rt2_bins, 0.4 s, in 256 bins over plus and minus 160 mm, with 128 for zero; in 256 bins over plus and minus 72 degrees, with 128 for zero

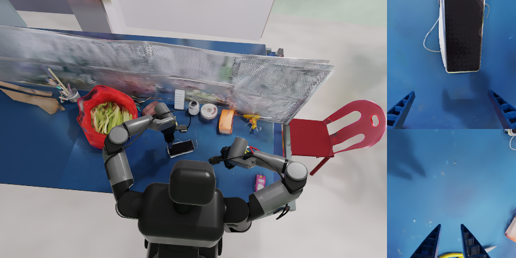R 335 -209 124, 20 8 -98, 91 36 21, 26. L 426 141 130, -1 0 -100, -93 -36 1, 97. Camera -110 -35 1319, 47 2 -88, 8 -100 2

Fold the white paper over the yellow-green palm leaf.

1 128 128 128 128 128 128 190 128 128 128 128 128 128 10
